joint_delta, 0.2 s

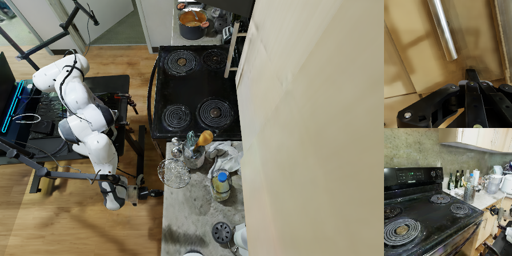R joints -58 77 -12 -87 120 97 -52, 431 -524 -126, 99 -5 -16, 13 -33 94, 0. Camera 572 -733 1117, 3 44 -90, 100 -9 -1

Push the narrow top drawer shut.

R505527511537502515517501
